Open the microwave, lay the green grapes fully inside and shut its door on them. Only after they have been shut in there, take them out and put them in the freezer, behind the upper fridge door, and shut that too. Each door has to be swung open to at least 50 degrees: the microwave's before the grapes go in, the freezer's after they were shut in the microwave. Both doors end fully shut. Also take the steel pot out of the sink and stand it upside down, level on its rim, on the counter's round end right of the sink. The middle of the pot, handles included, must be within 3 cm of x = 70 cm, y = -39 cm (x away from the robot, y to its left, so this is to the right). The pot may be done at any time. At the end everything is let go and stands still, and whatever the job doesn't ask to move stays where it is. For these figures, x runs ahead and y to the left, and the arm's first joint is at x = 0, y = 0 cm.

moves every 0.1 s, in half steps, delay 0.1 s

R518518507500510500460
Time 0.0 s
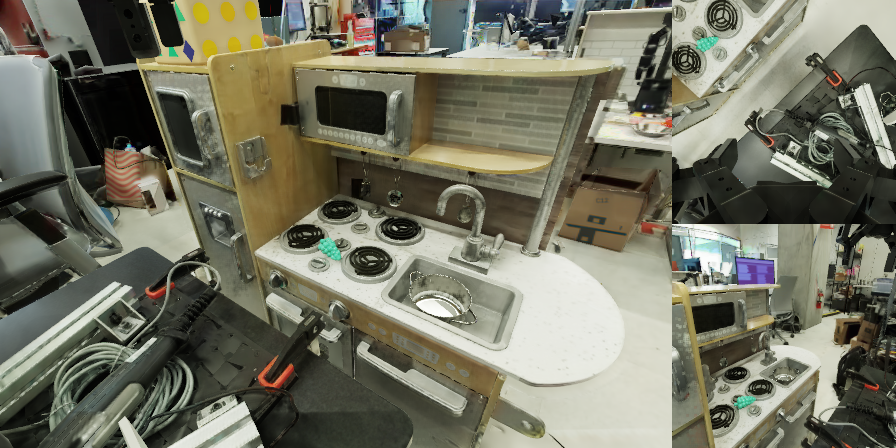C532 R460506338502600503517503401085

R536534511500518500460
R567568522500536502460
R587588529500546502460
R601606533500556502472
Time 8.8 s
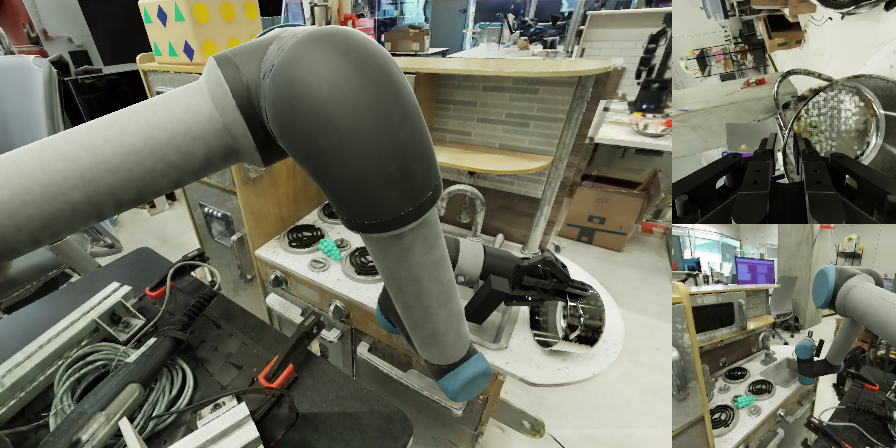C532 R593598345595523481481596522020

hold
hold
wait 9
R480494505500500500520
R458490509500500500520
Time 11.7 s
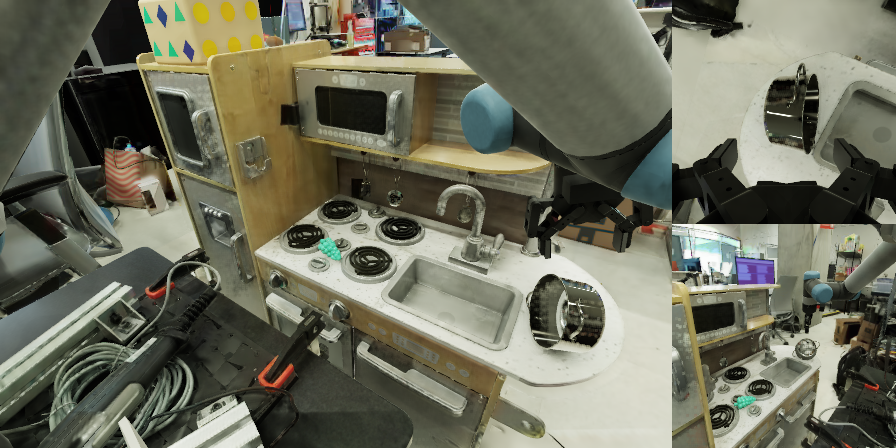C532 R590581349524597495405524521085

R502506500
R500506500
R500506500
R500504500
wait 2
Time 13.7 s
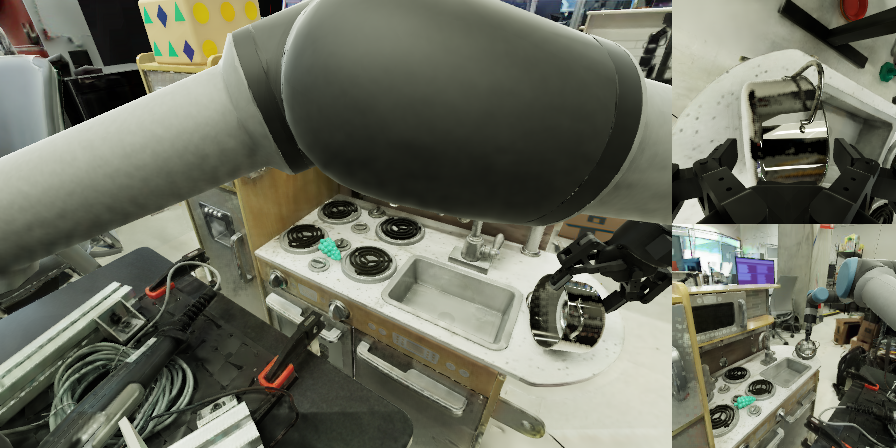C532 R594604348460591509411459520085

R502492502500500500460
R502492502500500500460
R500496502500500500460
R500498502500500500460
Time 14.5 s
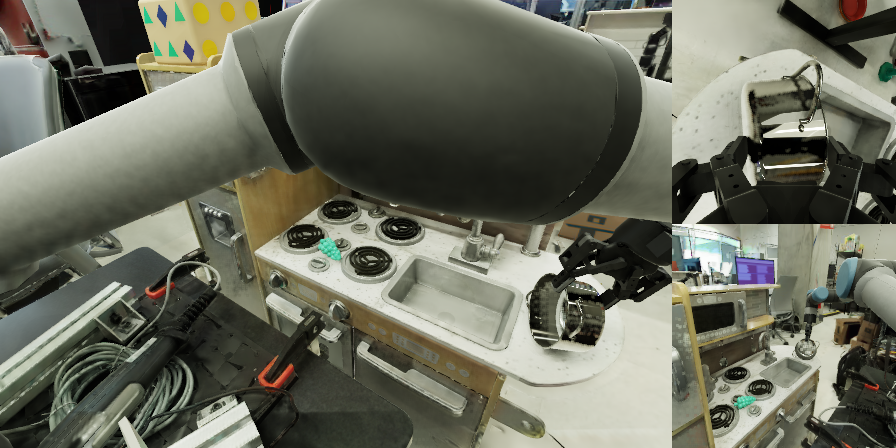C532 R595603348460591509411459520067

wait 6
R500482500498500494490
R498466500498500486490
R496468502493498462490
R492480502488498444490
R488492502484500429490
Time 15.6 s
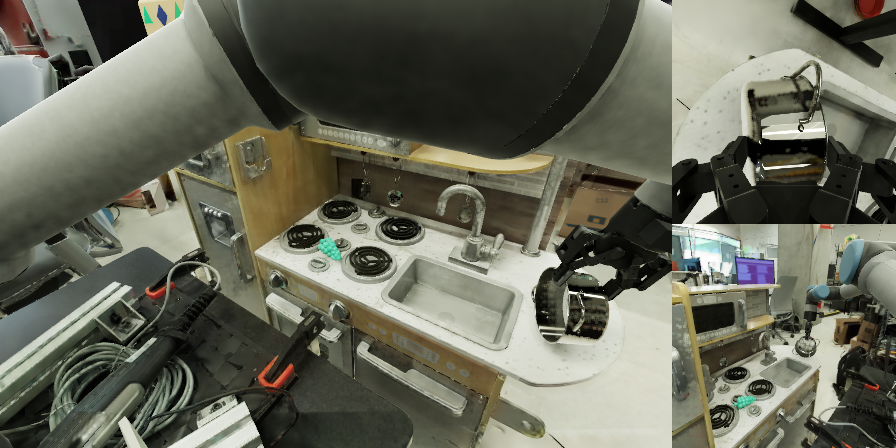C532 R594599348474596506406473520067

R490496502484500429490
R488506502484500429490
R486510502484500431490
R484520501484500431490
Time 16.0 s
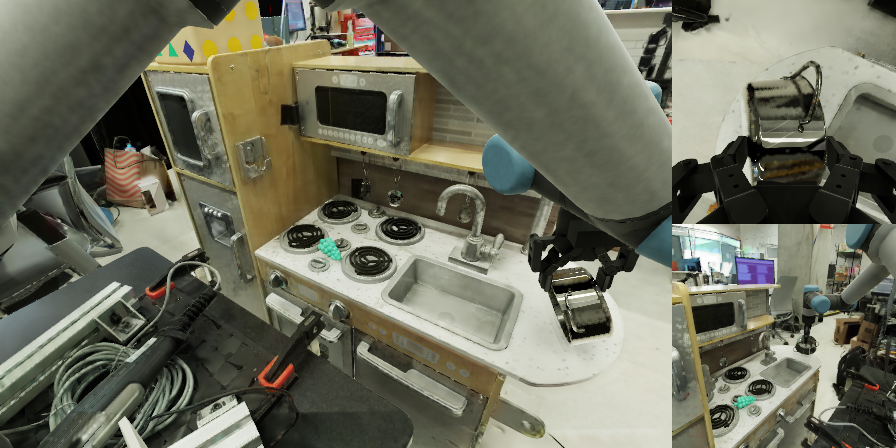C532 R592599349519598496404519520067

R484526501484500429490
R484538501484500429490
R484548501484500431490
R484556499484500437490
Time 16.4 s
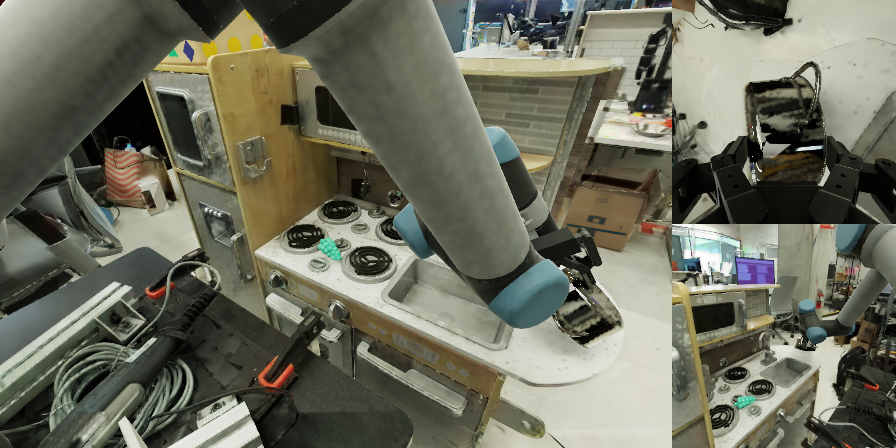C532 R590603350561579488423562517066

R484558497486500441490
R486552498489500460490
R490544498493500476490
R494536498496500492490
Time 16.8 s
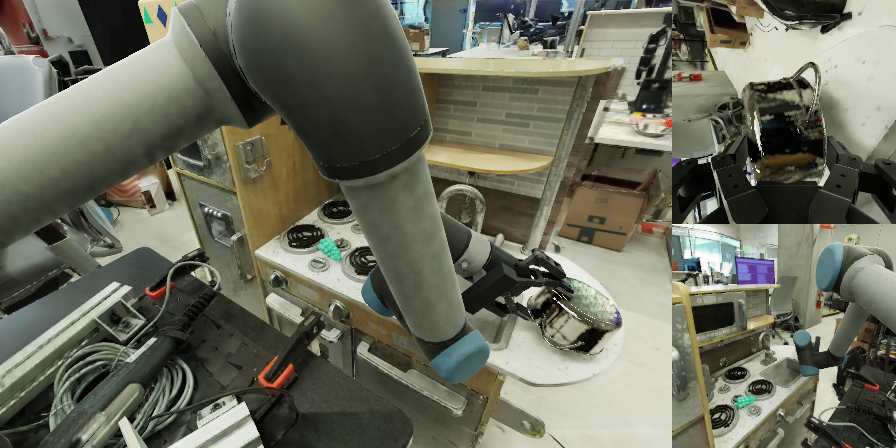C532 R589610350583553483449585511066

R494534496
R496524496
R496516496
R496510496498500500514
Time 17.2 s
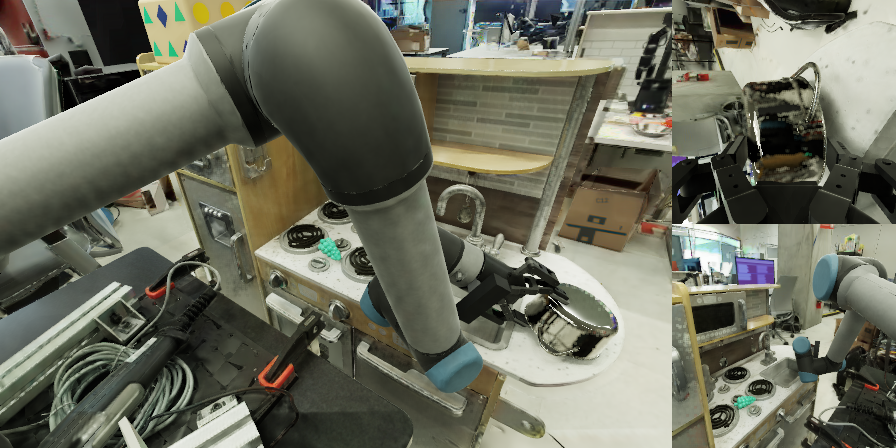C532 R588614350585550483451586511066

R496510496498500500507
R496510496498500500507
R498508498
R498504498
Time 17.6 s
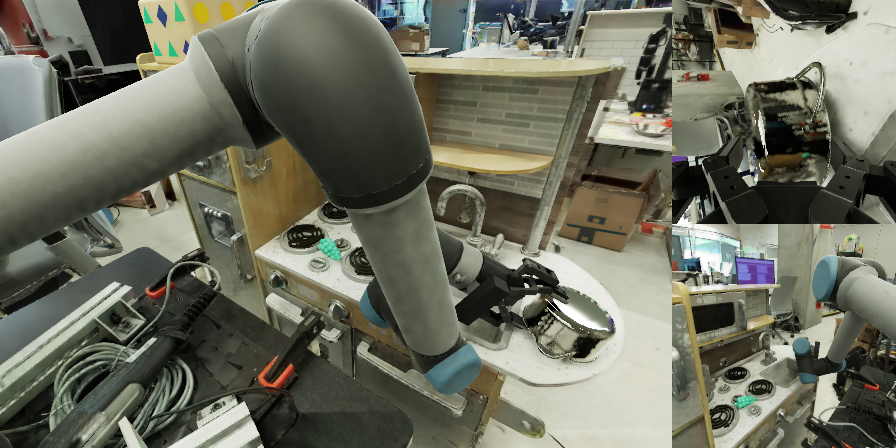C532 R588615350585550483451587510074

hold
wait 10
R492504502
R484508503
R476508505
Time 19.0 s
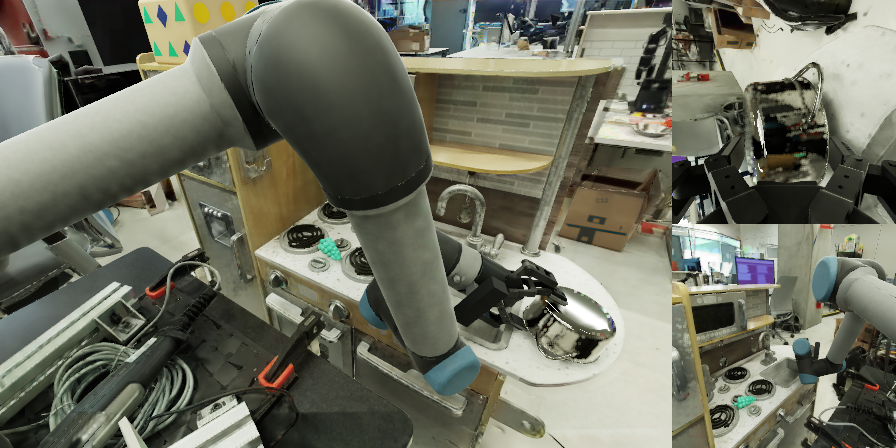C532 R587615350585550482451587510073

R472504507
R470496507
R470490509
R460464513
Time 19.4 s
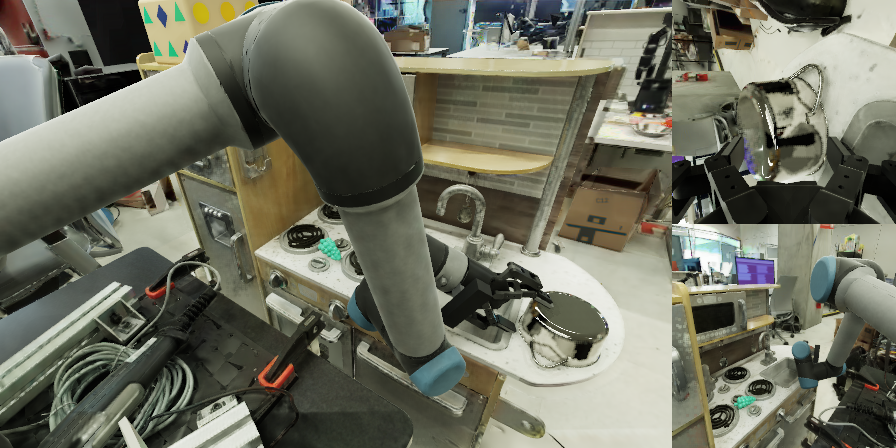C532 R582617350585550482451586510073

R445444516
R447436516
R458444513
R482464509
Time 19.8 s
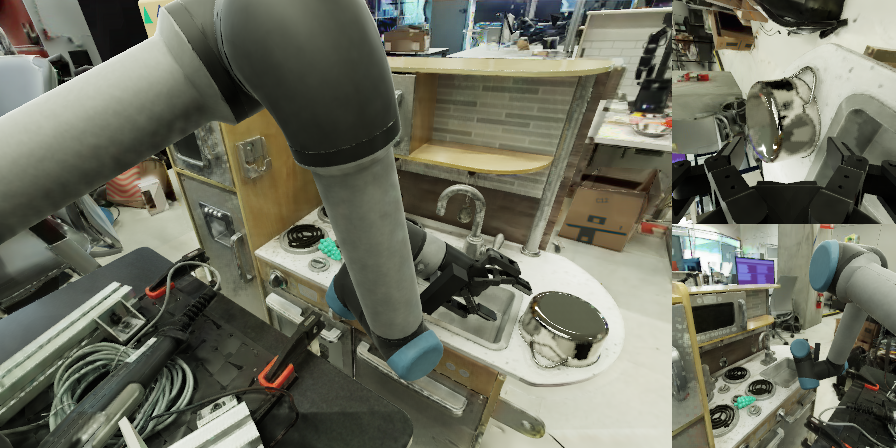C532 R572610352584550482450586509073

R494478506
R504488504
R502490504
R504490504
R504490504
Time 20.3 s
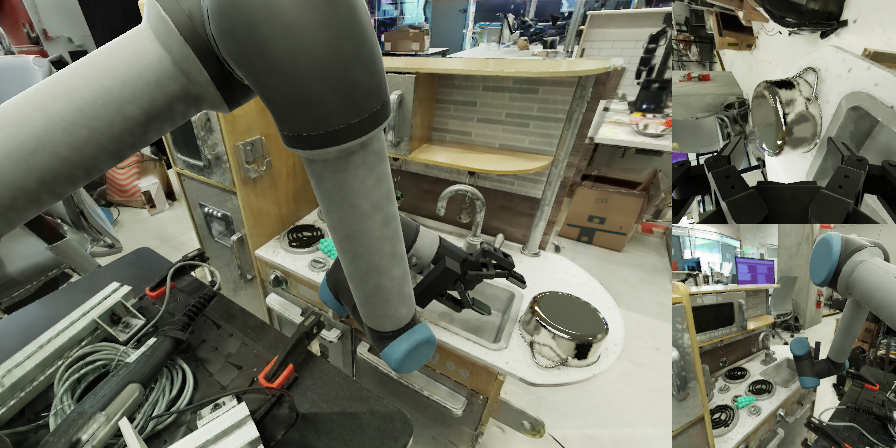C532 R570607353585550482451586509073

R502492502
R502496502
hold
hold
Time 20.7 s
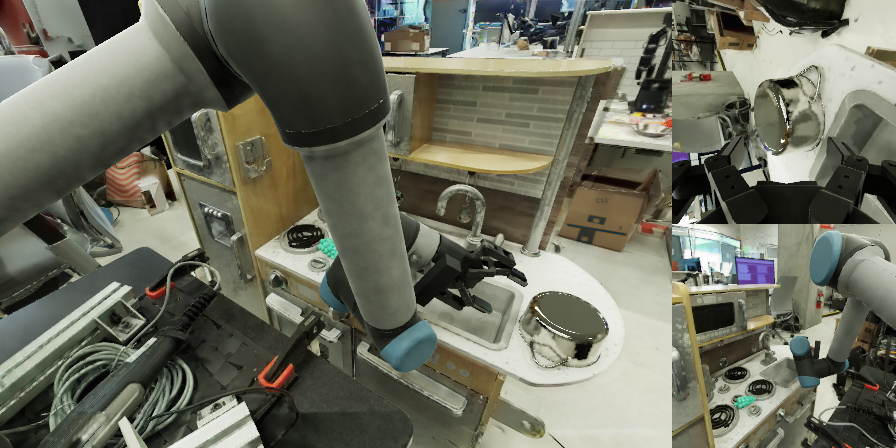C532 R571606353585550482451587510073

hold
hold
R500474504494492504469
R500450510486484508469
R501404518471470515469
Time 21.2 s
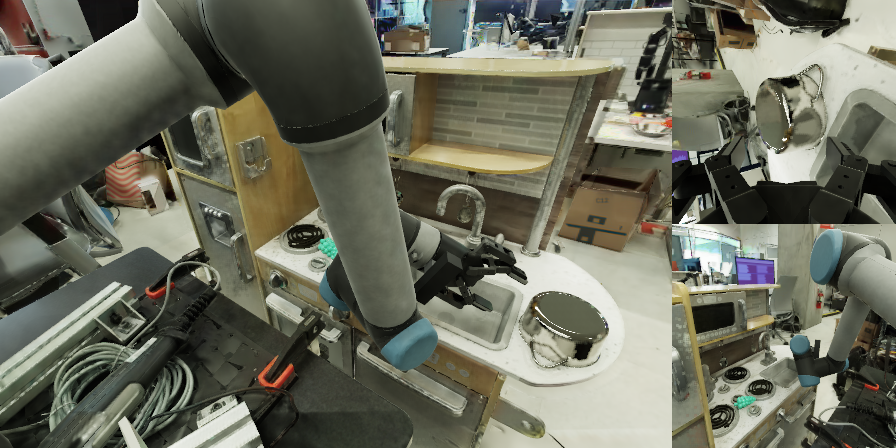C532 R571604354585551484450586507065

R501378522463460519485
R495358528455452516500
R487360532454448510500
R471378543452444500500
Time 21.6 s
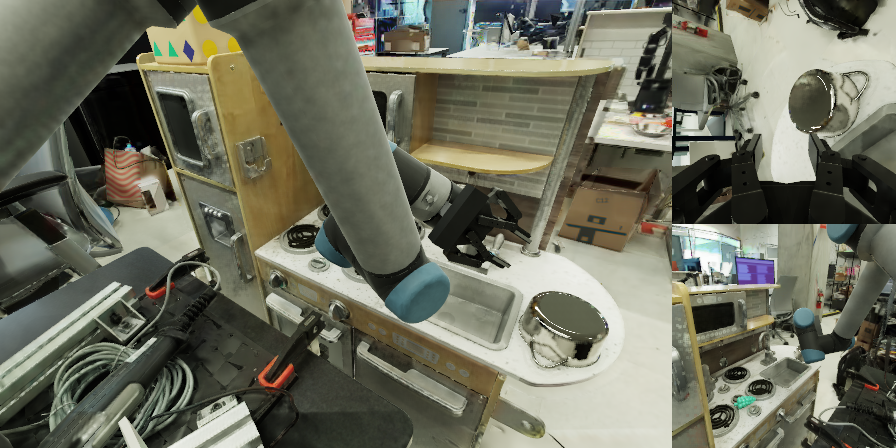C532 R570582358582556493444578473042

R458394551454442492500
R442420560457440482500
R434432564461440477500
R426448567463438473500
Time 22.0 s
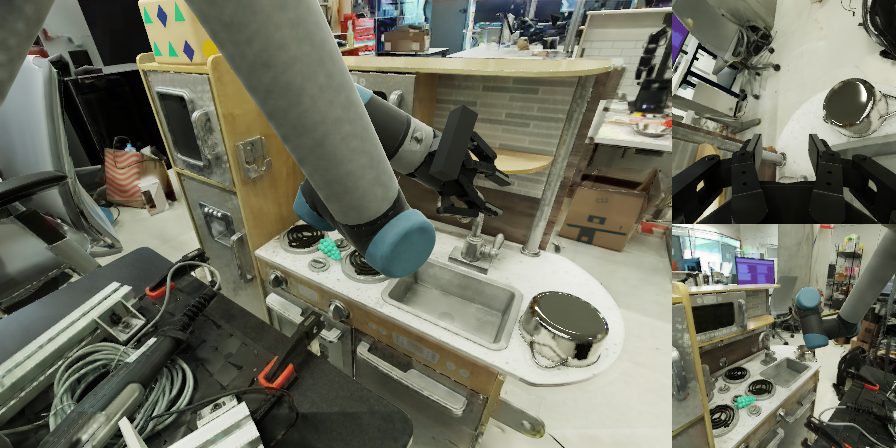C532 R562563368586551508466568434042

R424452569465438471500
R422456569467438471500
R420456569467440469500
R420458569467440469500
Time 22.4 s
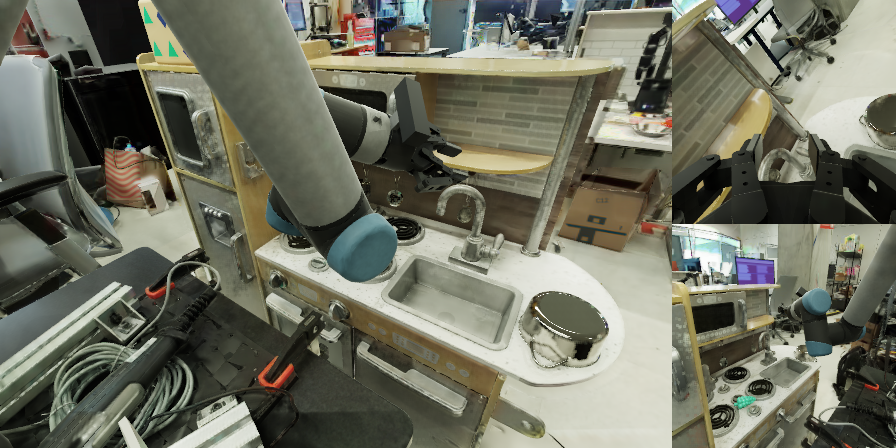C532 R548554381586539533508553416042

R420458569467438469500
R420458569467438471500
R420458569467438469500
R420458567467440469500
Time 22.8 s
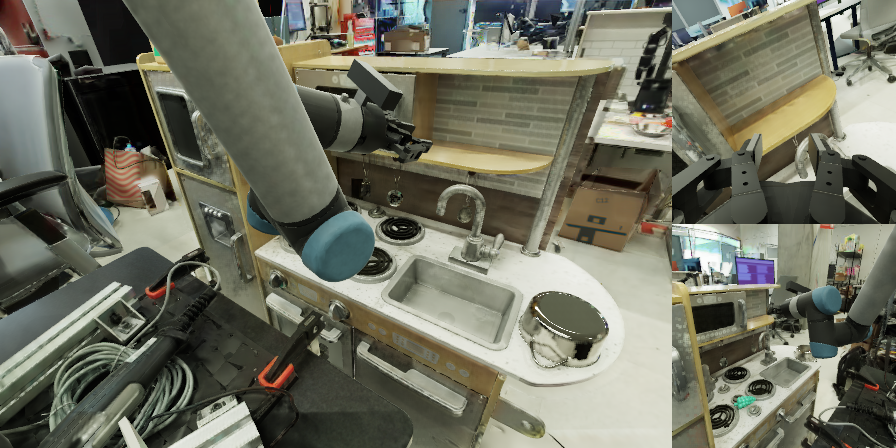C532 R533546394575533558550529418042

R422458567467440469500
R436468552475454477500
R451476540481464481500
R475490517490482492500
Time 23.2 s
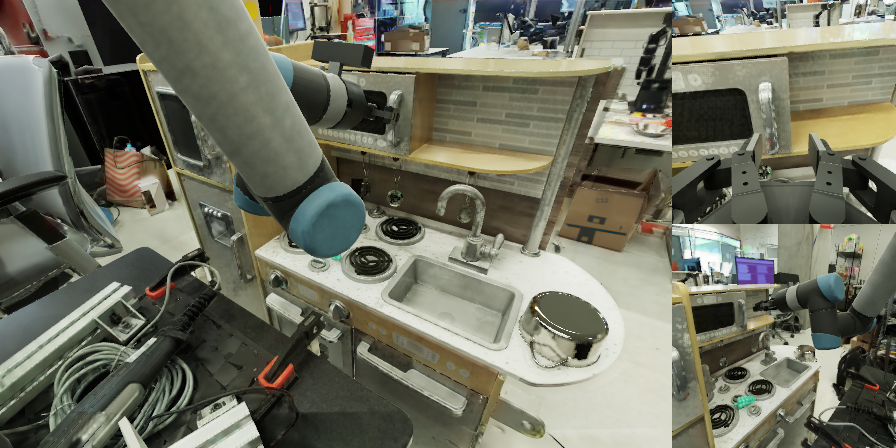C532 R521539405558534574578504438042

R490496508496492496500
hold
hold
R500504498
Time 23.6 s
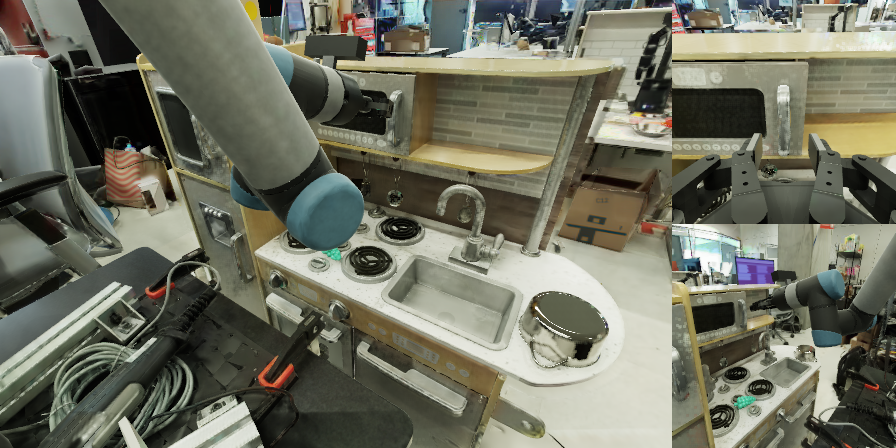C532 R518538407554534577581501442042

R500504498
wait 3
R511512516
R523520533
R534528551
R536530557
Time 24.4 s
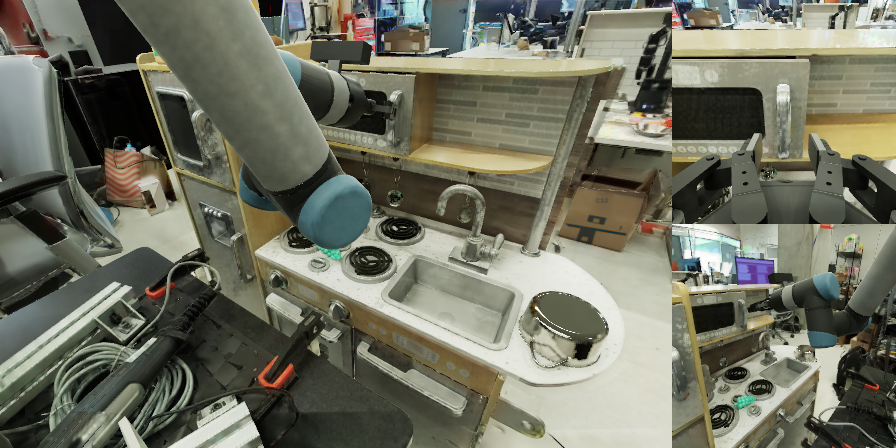C532 R521540411554534577581500442042

R532526551
R527520541
R521516531
R519514529
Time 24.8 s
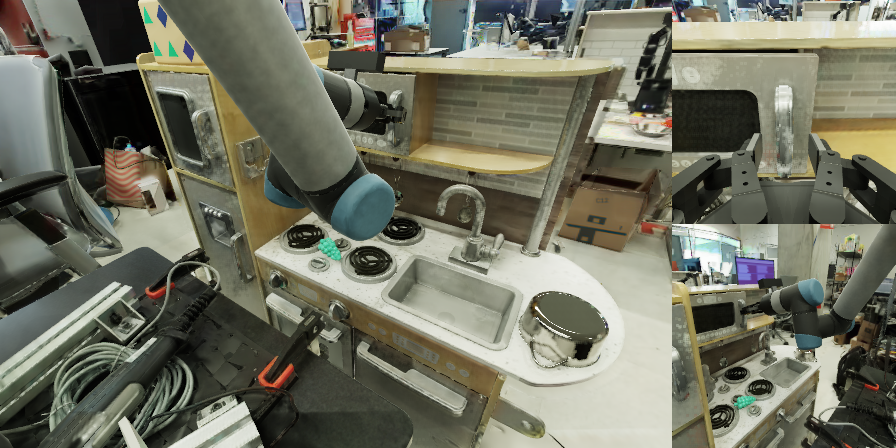C532 R527544419555534577581500442042

R511510518
R504504508
R500502502498500500466
R500502502498500500466
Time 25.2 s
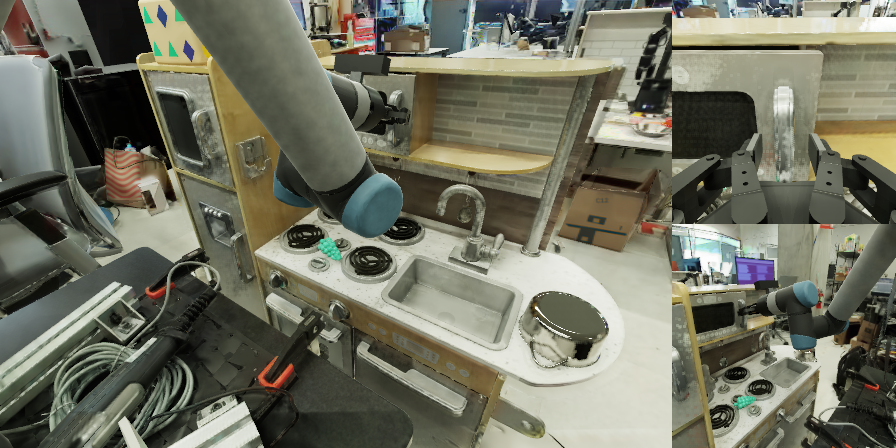C532 R529546422554534577581500442042

R500500502500500500467
R498498502502500500482
R496498496500500500491
R500498500500500500491
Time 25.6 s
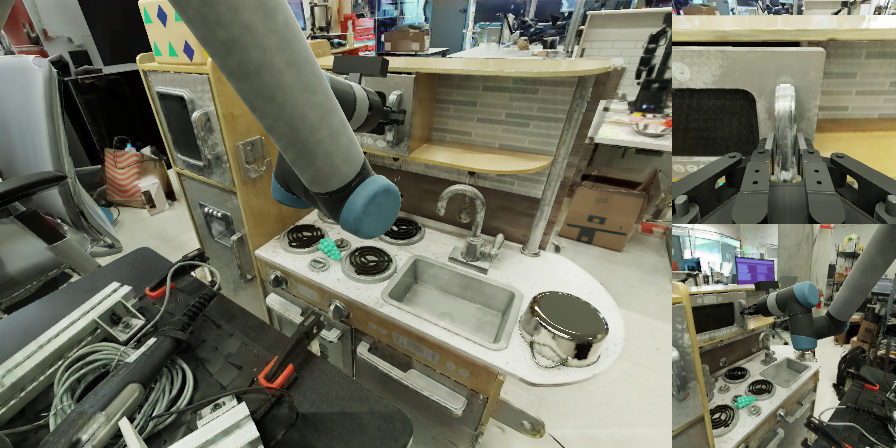C532 R528546422554534577581500442017

R498498498500500500491
hold
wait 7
R487500484500508500490
R471502467500516500490
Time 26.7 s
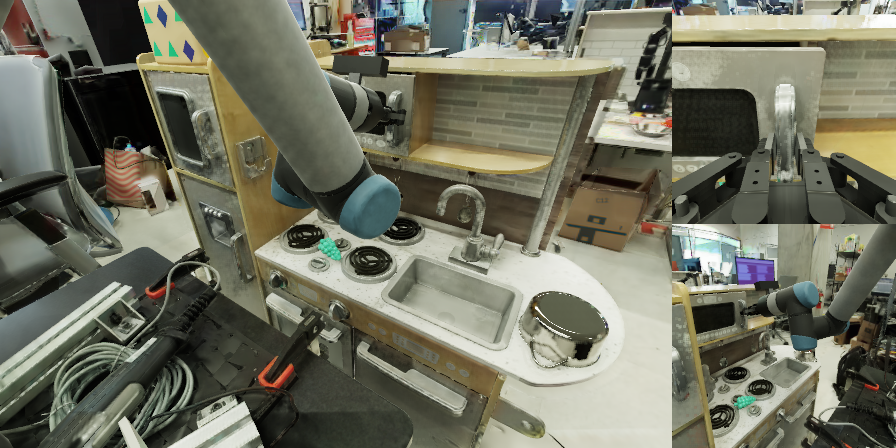C532 R528546421555534576581500442017

R452502450500526500490
R442502446500528500490
R432502446500528500490
R430502448498524500490
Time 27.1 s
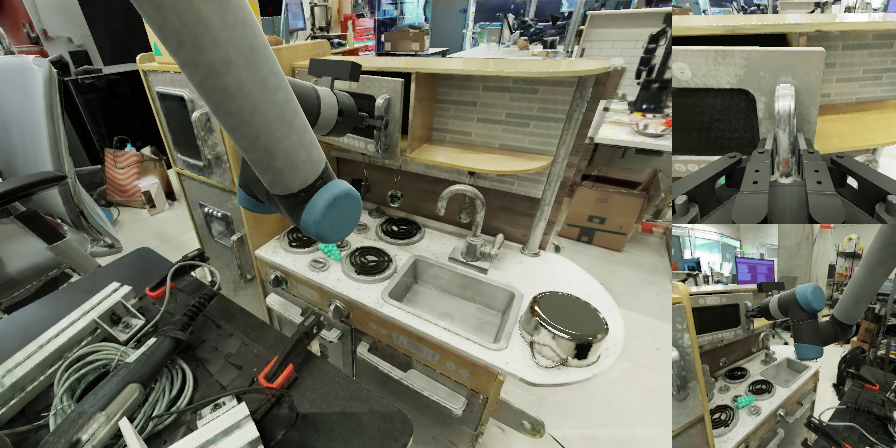C532 R519546413566534567572500430017

R426502451498522500490
R423502455498522502490
R421502459500522500490
R419502463500522500490
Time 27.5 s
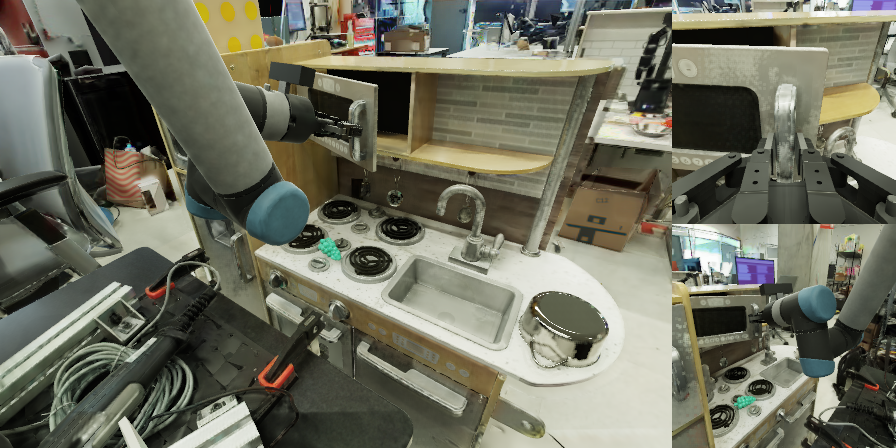C532 R506546405575534557560500420017

R417502469500520500490
R415502473498520502490
R415502479498520500490
R413502483498520500490
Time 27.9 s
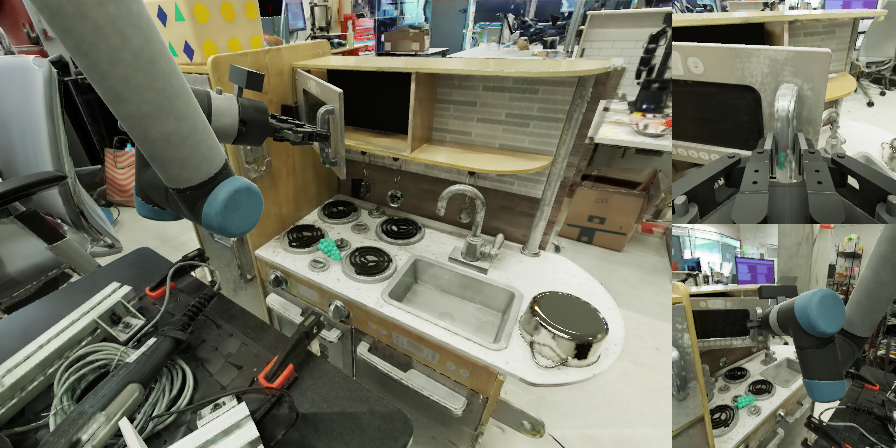C532 R491546399582534547549500413018

R412502487500520500490
R412502491500518502490
R412502499498518500490
R412502501498518500490
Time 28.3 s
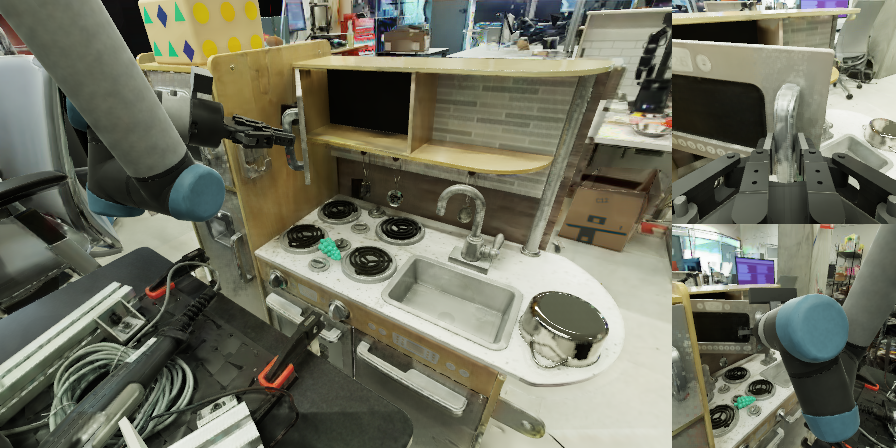C532 R475546398587534536538501408019

R424502503498516500490
R438502506500512500490
R466502503498508500514
R486502498498504500512
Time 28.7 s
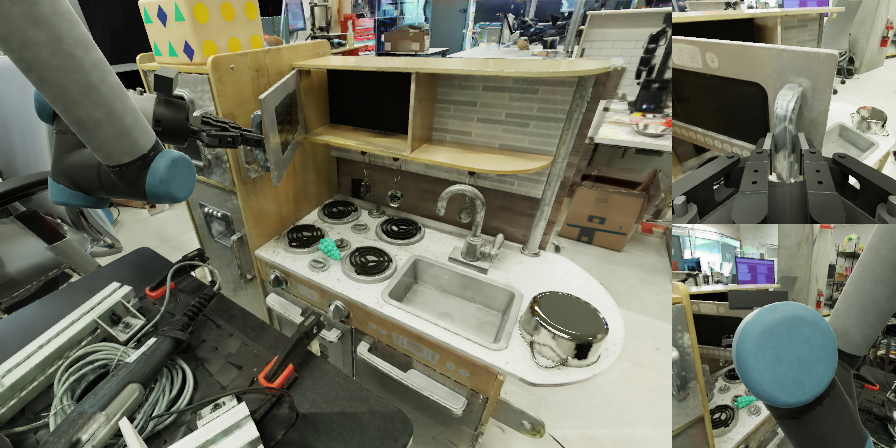C532 R461546399590534527529501404019

R500502496498500500512
R500502496
hold
R500502496
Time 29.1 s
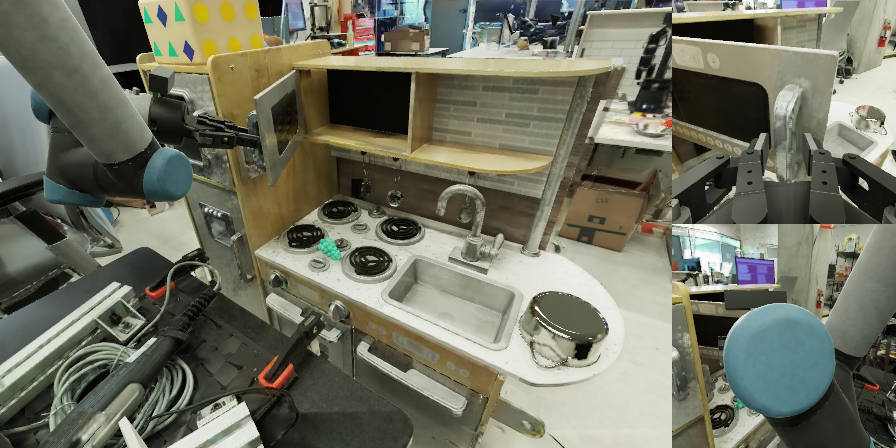C532 R461546399590534527529501404031

hold
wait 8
R478492493500500500509
R458484487500500500509
R453480466496482506509
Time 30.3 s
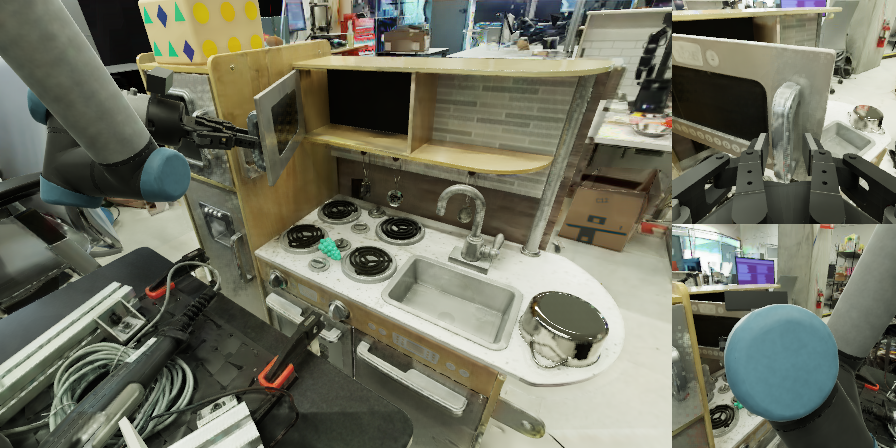C532 R459546398590534527529500404036

R466482451494464510500
R504494442489444516500
R534504443487436518500
R556514448483432517500
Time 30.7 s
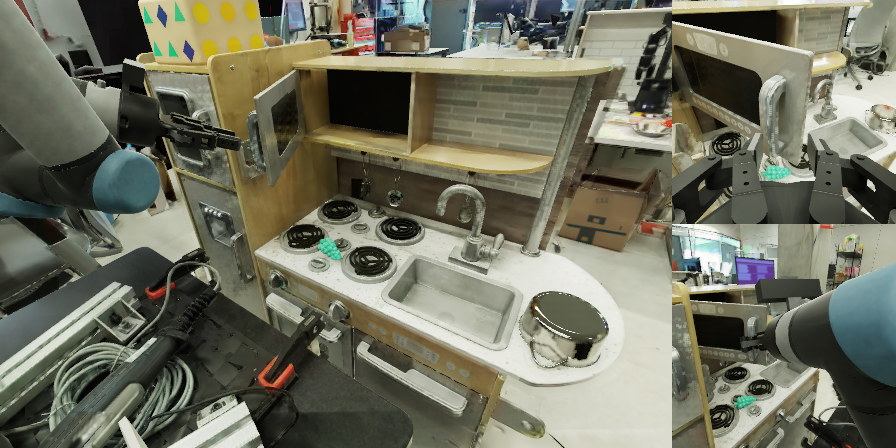C532 R456544389578542546551498414040

R554518450481432517500
R555528462477434517540
R555534466475434517540
R555546480470436513540
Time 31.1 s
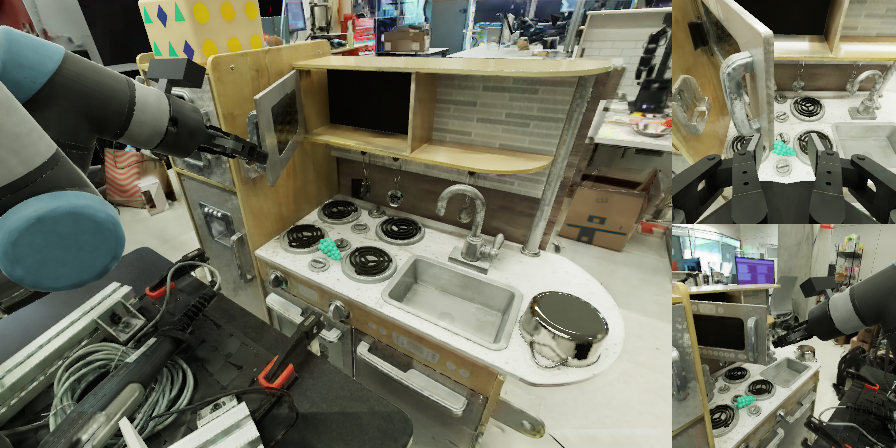C532 R467549380543560568586497449053

R555554486468436511531
R554564498464438509519
R556566504462440509507
R557576518460440509500
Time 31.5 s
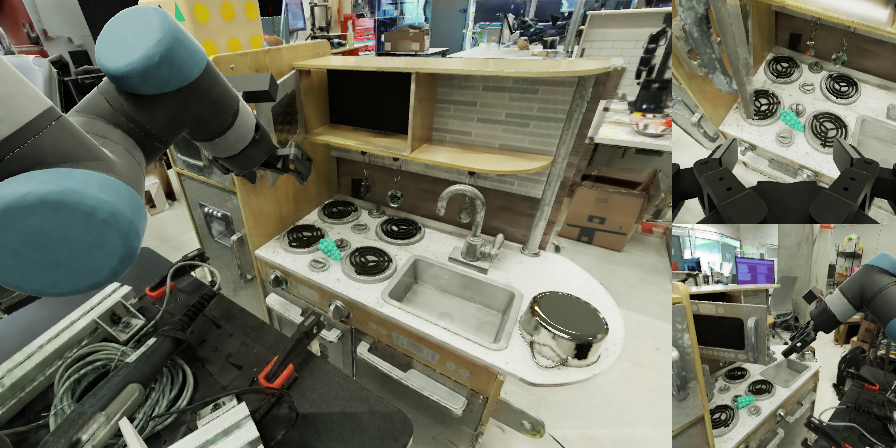C532 R476559378515575565598496483085

R559584526460440509500
R556598550462446509500
R552604568466450507500
R545608588472458507500
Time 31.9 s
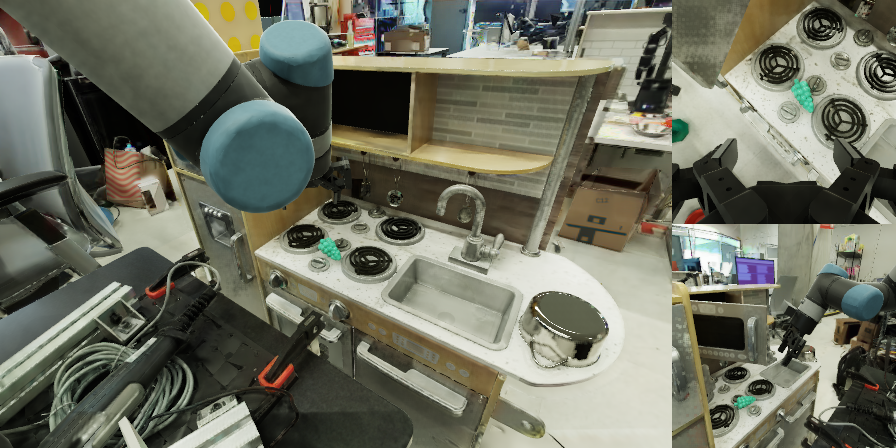C532 R486575384490589544598501520085

R543606594476464507500
R537602595478470507500
R535600591478470505500
R526578571484476503500
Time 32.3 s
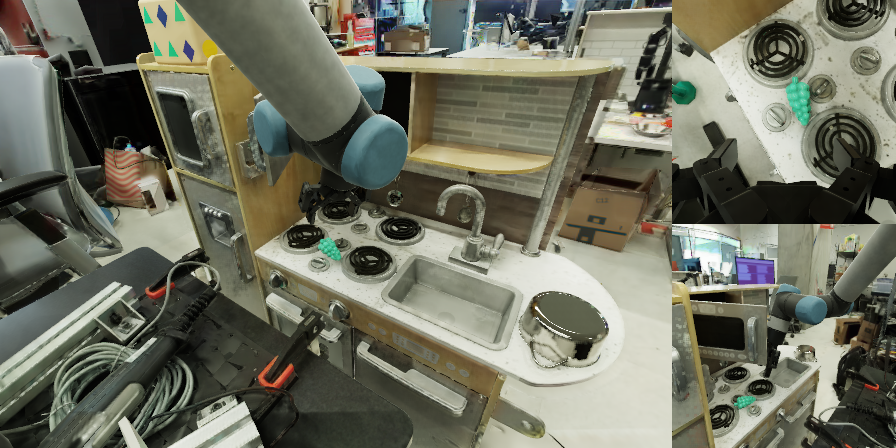C532 R495594401478594526591510540085

R518558551488482504500
R507528524494492504500
R502514512
R496504502
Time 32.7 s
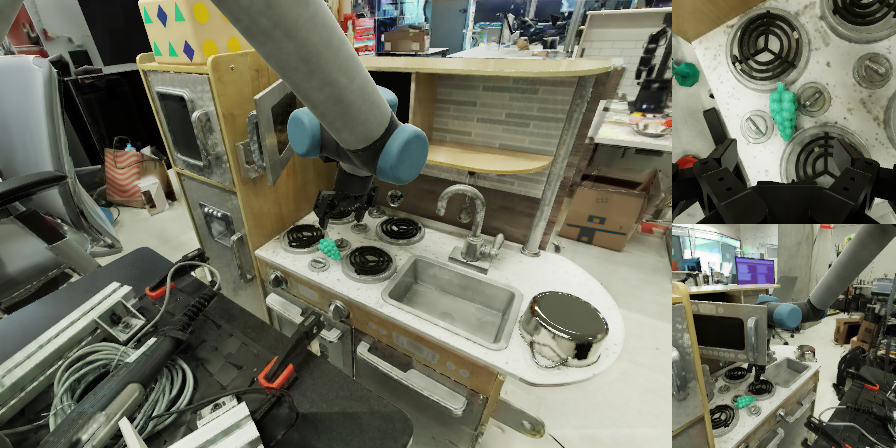C532 R498602409475595517586514549085

R496504502
R498504502
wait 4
R494520506496498496500
R488538512492494494500
R481560517486490490500
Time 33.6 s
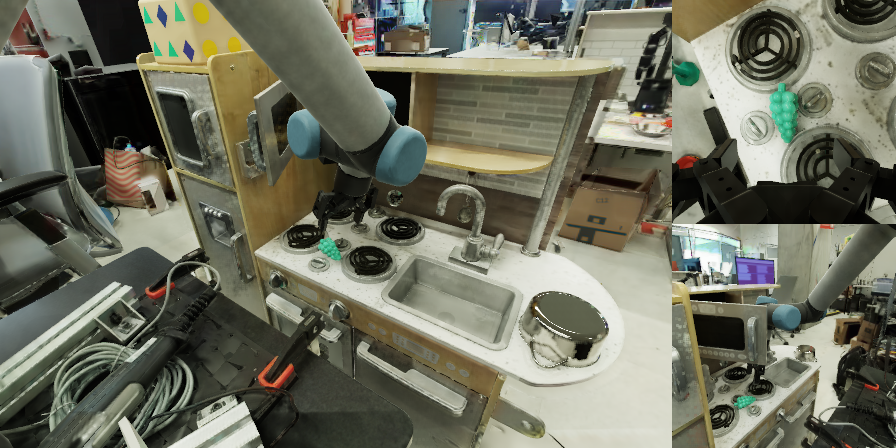C532 R497605410475596515586514549085

R481566519482488489500
R483556515486492492500
R490542510492496496500
R494528504
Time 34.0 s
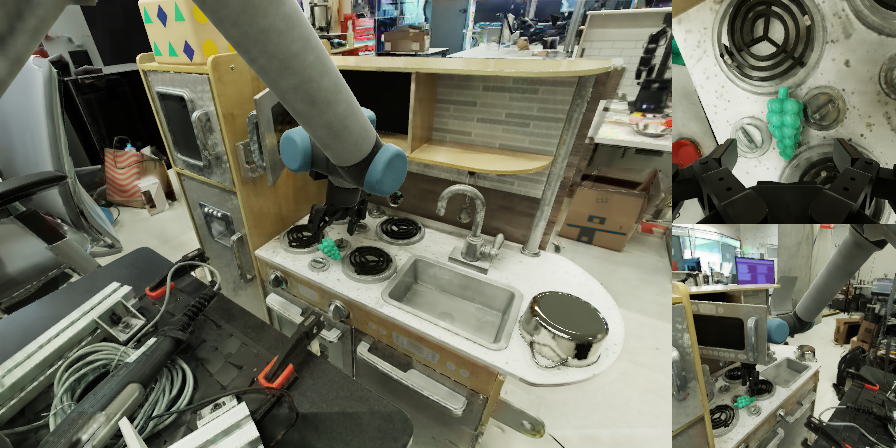C532 R494615413480598505584514553085

R496526504
R498524502
R498524502
R498524502
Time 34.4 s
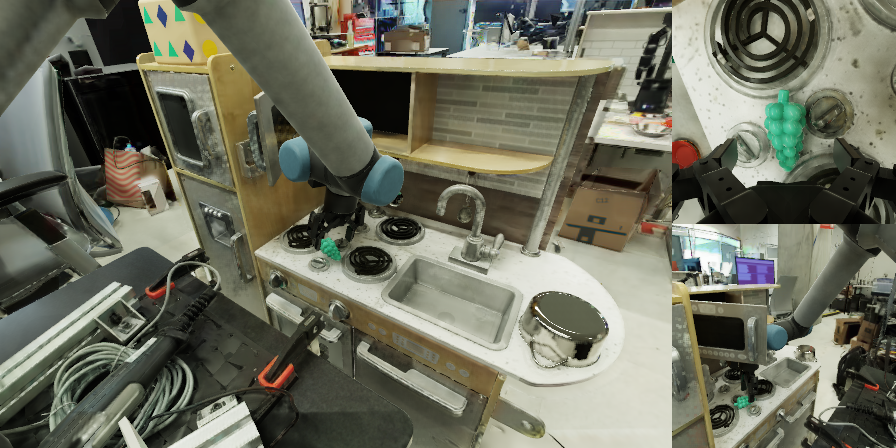C532 R493620413480598505584515553085

R498522502
R500514502
R500504500
R502498502500498498460
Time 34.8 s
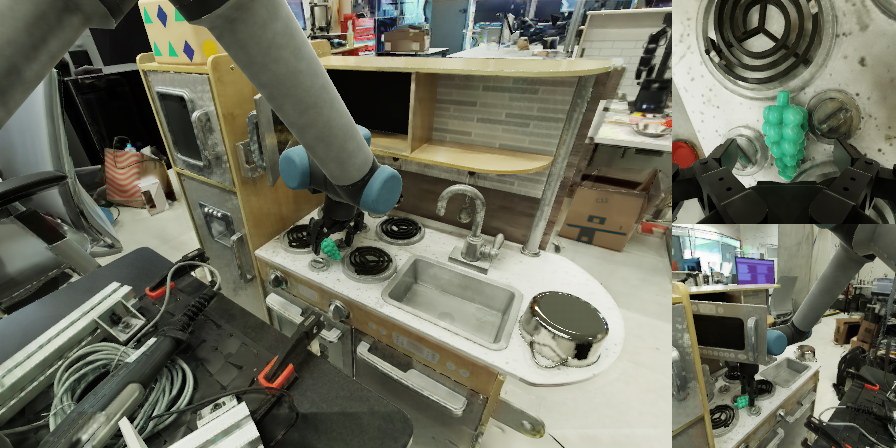C532 R492624413480598505584515553085

R502500500500498498460
R502498502500500498460
R502498500500500500460
R500500498498500500460
